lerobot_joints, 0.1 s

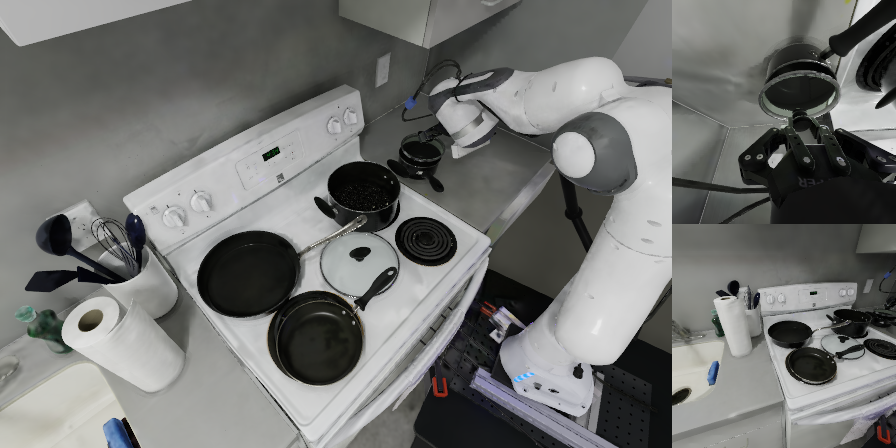R joints -8 12 -29 -122 64 166 -71, 535 -431 146, 58 -27 -77, 42 91 0, 35. Camera 258 527 832, 35 -53 -77, -83 -56 0
{"j1.pos": -8.4, "j2.pos": 11.7, "j3.pos": -28.7, "j4.pos": -122.5, "j5.pos": 64.5, "j6.pos": 166.3, "j7.pos": -70.5, "grip.pos": 39}

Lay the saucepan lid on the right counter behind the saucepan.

{"j1.pos": -8.6, "j2.pos": 13.6, "j3.pos": -28.7, "j4.pos": -119.9, "j5.pos": 63.5, "j6.pos": 165.1, "j7.pos": -69.1, "grip.pos": 0}
